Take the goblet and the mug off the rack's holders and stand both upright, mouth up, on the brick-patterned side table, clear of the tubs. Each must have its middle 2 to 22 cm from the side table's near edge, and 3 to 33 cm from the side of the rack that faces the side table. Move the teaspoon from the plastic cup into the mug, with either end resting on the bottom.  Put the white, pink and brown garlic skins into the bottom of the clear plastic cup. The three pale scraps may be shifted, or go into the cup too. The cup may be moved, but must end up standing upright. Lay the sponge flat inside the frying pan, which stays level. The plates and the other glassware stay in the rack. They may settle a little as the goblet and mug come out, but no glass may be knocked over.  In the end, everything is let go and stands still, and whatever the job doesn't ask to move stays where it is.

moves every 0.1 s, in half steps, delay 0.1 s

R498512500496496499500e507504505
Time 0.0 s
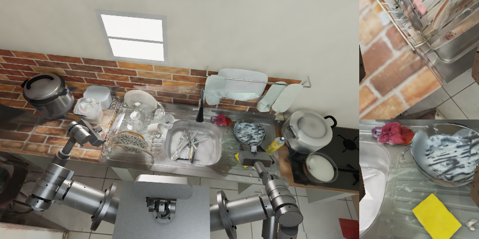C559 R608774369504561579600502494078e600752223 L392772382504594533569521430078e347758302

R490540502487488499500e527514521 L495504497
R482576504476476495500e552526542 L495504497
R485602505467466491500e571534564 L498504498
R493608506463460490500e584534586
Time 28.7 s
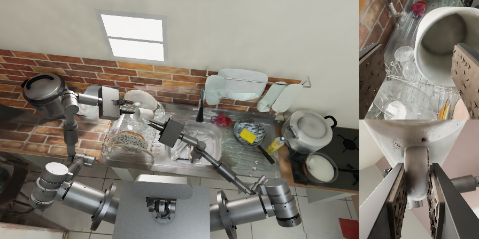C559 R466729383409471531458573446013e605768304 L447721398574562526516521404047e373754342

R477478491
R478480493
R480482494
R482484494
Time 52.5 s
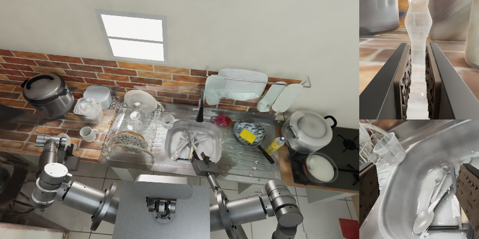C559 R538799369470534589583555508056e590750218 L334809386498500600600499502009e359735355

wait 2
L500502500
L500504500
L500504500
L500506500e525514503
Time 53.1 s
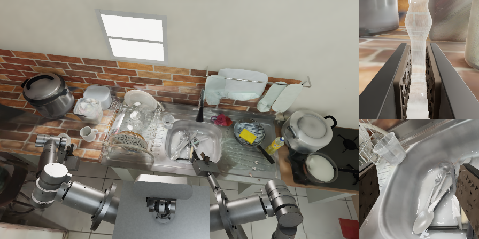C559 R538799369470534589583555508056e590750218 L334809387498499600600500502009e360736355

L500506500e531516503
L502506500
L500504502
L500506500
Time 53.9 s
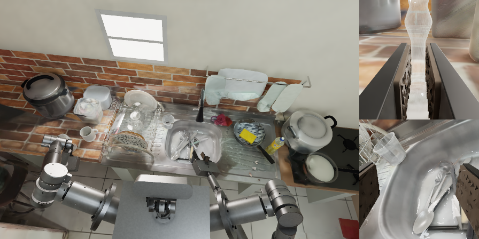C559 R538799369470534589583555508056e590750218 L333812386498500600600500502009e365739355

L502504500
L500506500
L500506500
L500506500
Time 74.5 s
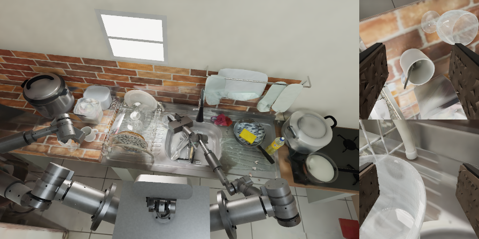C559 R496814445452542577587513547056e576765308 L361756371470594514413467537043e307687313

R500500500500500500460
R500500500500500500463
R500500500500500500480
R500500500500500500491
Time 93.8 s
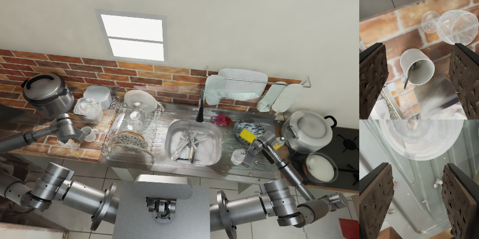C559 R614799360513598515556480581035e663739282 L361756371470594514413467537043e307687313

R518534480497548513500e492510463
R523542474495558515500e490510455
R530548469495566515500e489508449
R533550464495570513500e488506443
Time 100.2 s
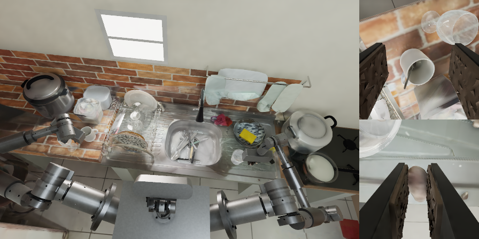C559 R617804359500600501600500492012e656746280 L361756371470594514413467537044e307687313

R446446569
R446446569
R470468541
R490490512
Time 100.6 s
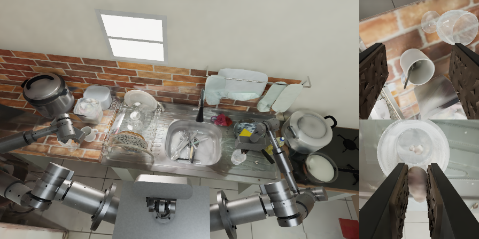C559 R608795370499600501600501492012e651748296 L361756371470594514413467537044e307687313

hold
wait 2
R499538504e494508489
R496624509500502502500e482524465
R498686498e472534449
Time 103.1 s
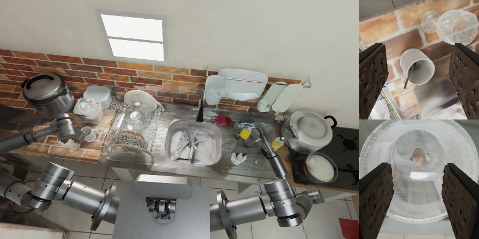C559 R607809370499600501600501492035e649751289 L361756371470594514413467537044e307687313

R522460471526504509500
R528470459526506509500
R528470459527506510500
R519484473515504505500
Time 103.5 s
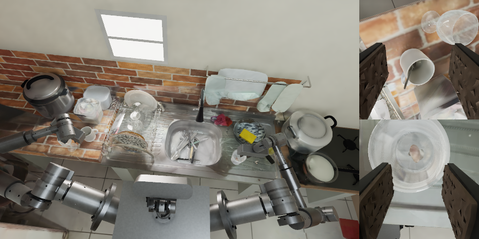C559 R611800365493598520599509490035e655747273 L361756371470594514413467537044e307687313

R508500488
hold
hold
hold
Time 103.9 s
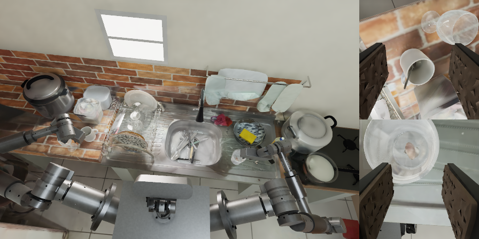C559 R613798362492597524599510489035e656744263 L361756371470594514413467537044e307687313

R535526474492516502500e498496474
R610582406471554500500e491484422
R659614340456580497500e486472390
R627588353464564496500e487472411
R554536429483526498500e493488461
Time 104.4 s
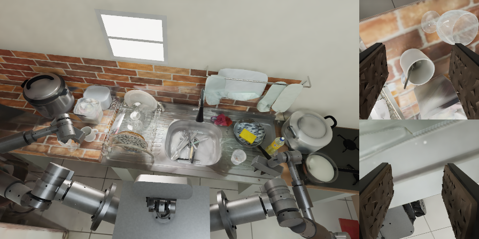C559 R639817336500600502584501445035e654741249 L361756371470594514413467537044e307687313

R508506488
hold
hold
hold
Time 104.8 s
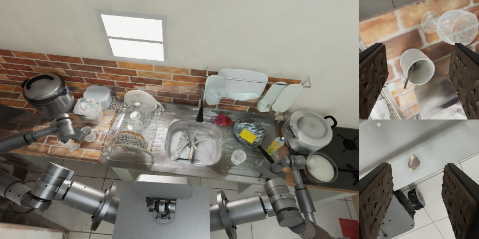C559 R640817335500600501583500444035e653740246 L361756371470594514413467537044e307687313

hold
R498522500e494506499
R495564503e482520502
R491570504e480522504
R492534502e490512502
R498506500
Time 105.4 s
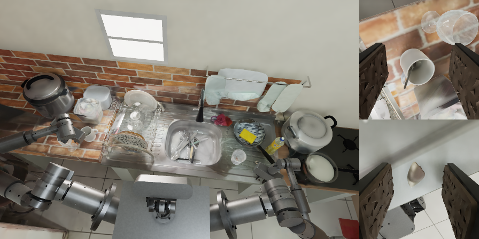C559 R639828335500600500583500444035e651743246 L361756371470594514413467537044e307687313

hold
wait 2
R500504500
R500506500
R500508500
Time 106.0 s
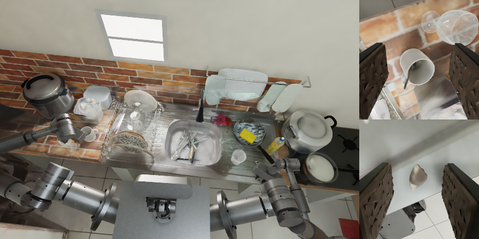C559 R639828336500600501583500444035e650743246 L361756371470594514413467537044e307687313

R500508500
R500504500
R500504500
R500508500
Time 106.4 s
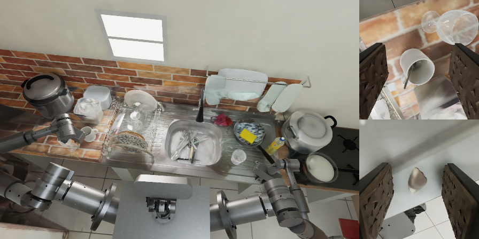C559 R639830336500600501583500444035e650744246 L361756371470594514413467537044e307687313

R500508500
R500508500
R500500500
R500500500
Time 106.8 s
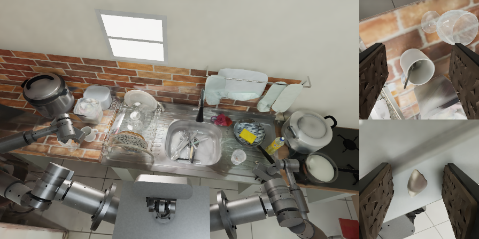C559 R639831336500600501583500444035e650744246 L361756371470594514413467537044e307687313

R500502498
R500498500
R500496500
R500496498
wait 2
R500500500500500500495
R500500500500500500495
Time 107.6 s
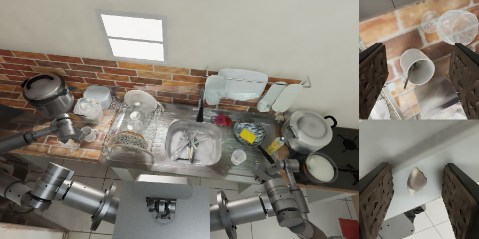C559 R639831335500600501583500444034e650744246 L361756371470594514413467537044e307687313

R500500500500500500491
R500500500500500500491
R500500500500500500491
R500500500500500500491
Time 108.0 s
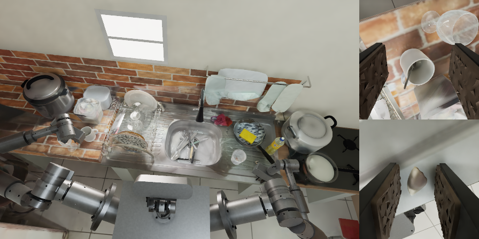C559 R639831335500600501583500444020e650744246 L361756371470594514413467537044e307687313

R500500500500500500491
R500500500500500500492
R500500500500500500494
R500500500500500500495
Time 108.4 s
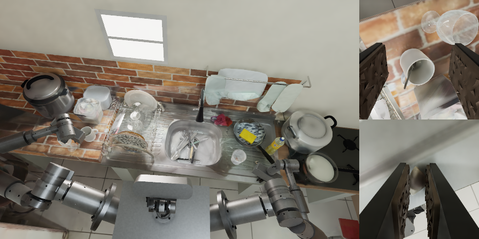C559 R639831335500600501583500444010e650744246 L361756371470594514413467537044e307687313

R500500500500500500495
R500500500500500500495
R500500500500500500506
hold
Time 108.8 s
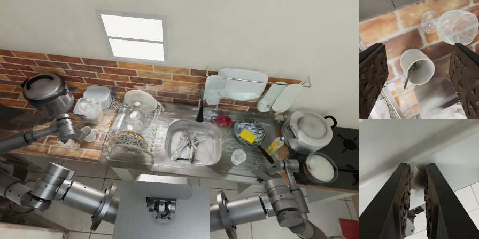C559 R639831335500600501583500444010e650744246 L361756371470594514413467537044e307687313

hold
hold
hold
R500480500
R500462500
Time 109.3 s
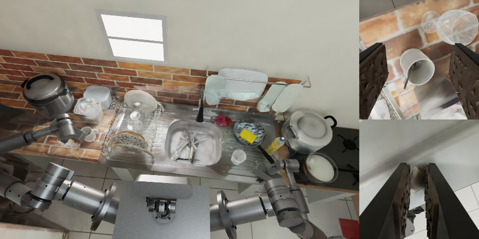C559 R638829335500600501583501444010e650744247 L361756371470594514413467537044e307687313

R482448520
R462440541
R445440559
R438442565
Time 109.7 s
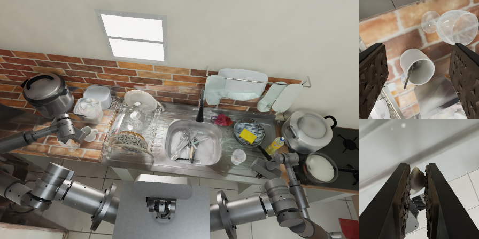C559 R631817343500600501582501443010e651746255 L361756371470594514413467537044e307687313

R437442567
R437444569
R435444569
R435442568
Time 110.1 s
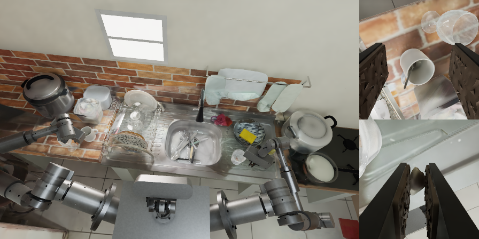C559 R620806355500600501582500443010e650751273 L361756371470594514413467537044e307687313

R437442567
R435442569
R462468539
R490492510
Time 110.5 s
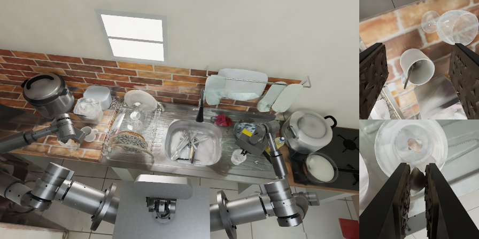C559 R606794369500600502583501444010e644754293 L361756371470594514413467537044e307687313

hold
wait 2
R498518502e497504495
R495562505e491510479
R494608501e486518462
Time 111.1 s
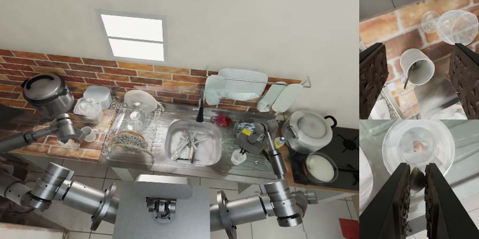C559 R606800370500600502582501443010e643756292 L361756371470594514413467537044e307687313

R494632493e481520453
R497624486e482518455
R499582486e487510470
R498532492e495504487
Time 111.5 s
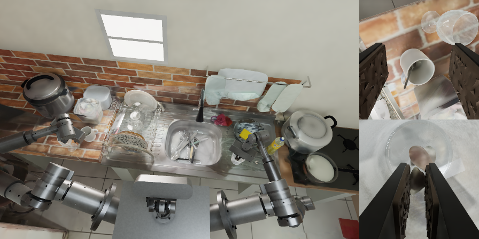C559 R605823368500600501583500444010e640759285 L361756371470594514413467537044e307687313

R500506498
hold
hold
hold
R500500500500500500514
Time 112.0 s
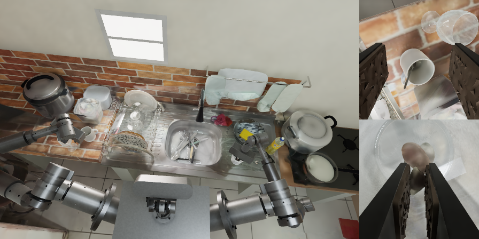C559 R606826367500600501583500444010e640759284 L361756371470594514413467537044e307687313

R500500500500500500510
hold
hold
hold
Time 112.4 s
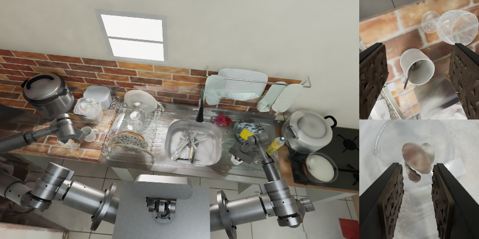C559 R606826367500600501583500444020e640759284 L361756371470594514413467537044e307687313

hold
R500482500
R500462502
R501438504
R503420503
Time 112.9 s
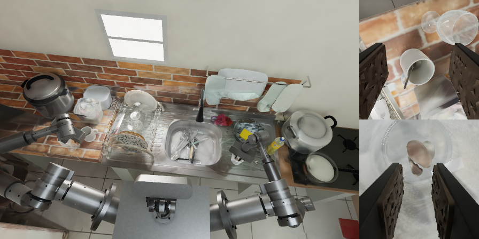C559 R605818367500600501583500444020e640758286 L361756371470594514413467537044e307687313

R504414507
R506414511
R513410522
R519406531
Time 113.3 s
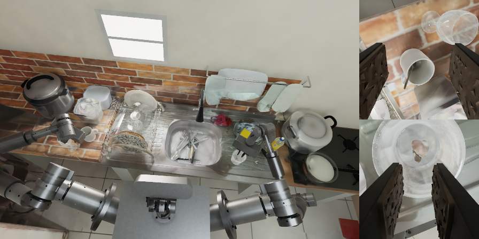C559 R607799370500600501583500444020e643755293 L361756371470594514413467537044e307687313

R513446520
R501486506
hold
hold
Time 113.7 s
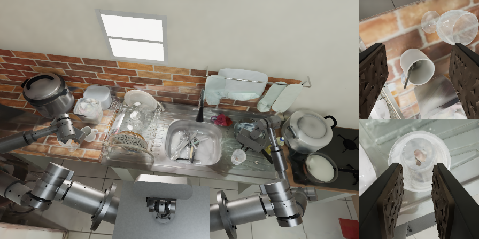C559 R609791373500600502583501444020e644753299 L361756371470594514413467537044e307687313

hold
hold
hold
hold
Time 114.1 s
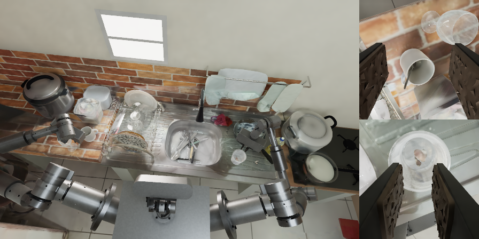C559 R609791373500600502583501444020e644753299 L361756371470594514413467537044e307687313

hold
hold
hold
hold
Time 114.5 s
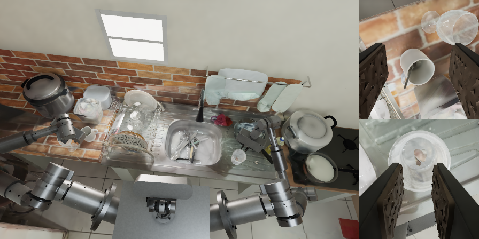C559 R609791373500600502583501444020e644753299 L361756371470594514413467537044e307687313

hold
hold
hold
hold
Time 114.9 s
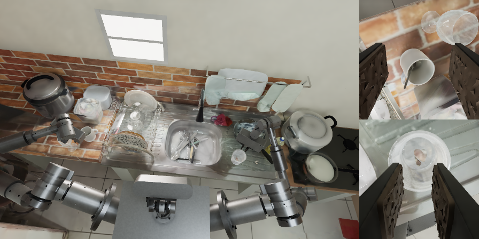C559 R609791373500600502583501444020e644753299 L361756371470594514413467537044e307687313

done
